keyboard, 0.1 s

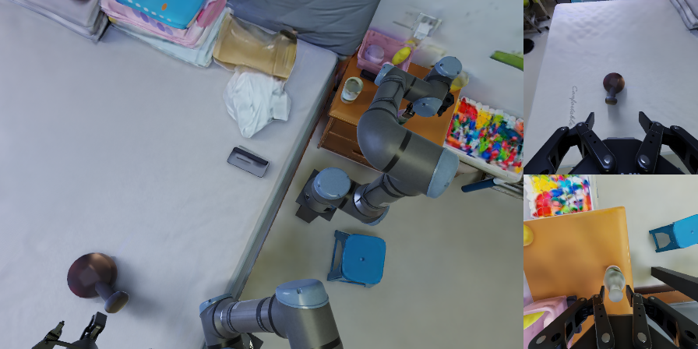R 594 1224 600, 0 100 0, -52 0 -85, 46. L -456 928 -174, -40 89 24, 51 0 86, 88. Camera 1341, 0 97 26, 100 0 0

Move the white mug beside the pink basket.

R> r5 z40
